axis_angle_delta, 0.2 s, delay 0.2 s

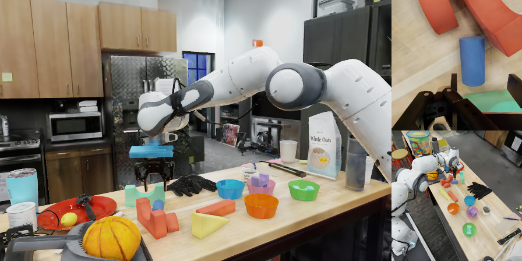R 704 203 92, 0 -1 -100, 66 75 -1, 64. Camera -79 663 440, 76 -63 -15, -64 -77 -2

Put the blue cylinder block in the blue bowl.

position: 0.0 -0.4 -4.3; rotation: 0.08 0.00 1.00 4.6; gripper: 6.4
